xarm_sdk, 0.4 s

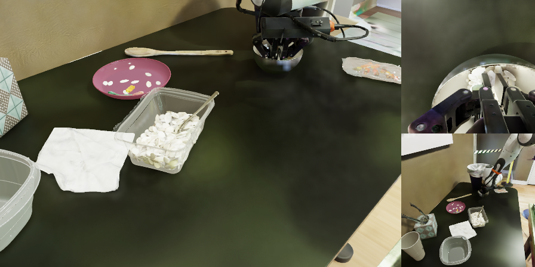R 553 -344 24, 15 -16 -98, 67 74 -2, 13. Camera 67 311 435, 60 -50 -62, -65 -76 -1
arm.set_servo_cartesian([552.6, -343.5, 23.7, -178.7, 12.7, 138.2])
arm.set_gripper_position(124)

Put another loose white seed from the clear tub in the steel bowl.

arm.set_servo_cartesian([565.8, -346.7, 30.0, -179.9, 13.9, 138.4])
arm.set_gripper_position(0)
